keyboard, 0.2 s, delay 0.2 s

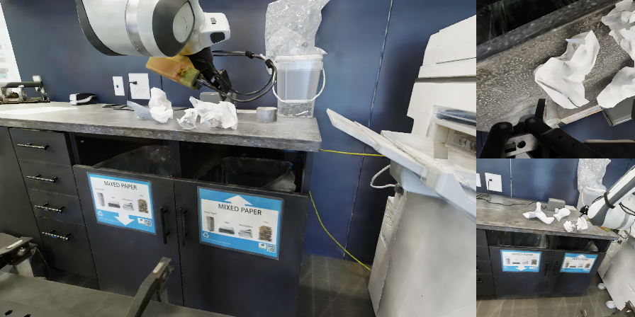R -75 34 696, 17 69 70, -82 -30 49, 88. Camera 150, 0 31 95, 100 -1 0

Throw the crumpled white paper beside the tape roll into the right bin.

> f21 w14 x9
